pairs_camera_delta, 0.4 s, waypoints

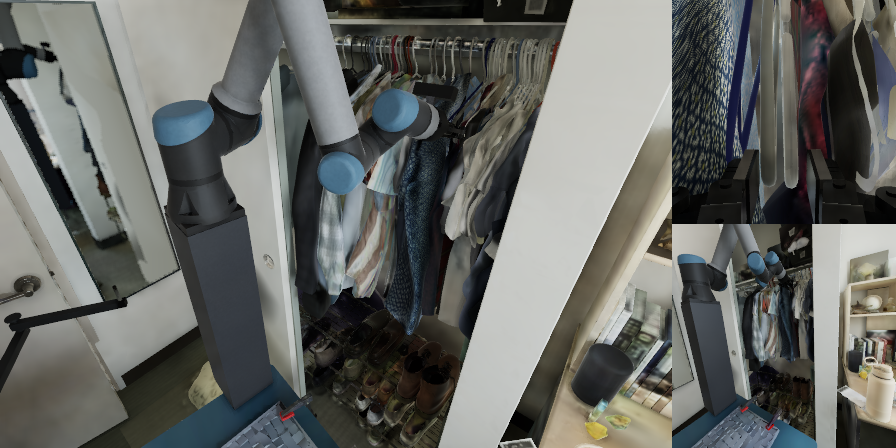R 285 -230 848, 63 -6 77, 74 35 -58, 25. Camera 996, 0 -85 -52

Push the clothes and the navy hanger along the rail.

position x=+12 y=-3 z=+16 rotation rx=-0.1 ry=+0.0 rz=-0.2 grip=+1
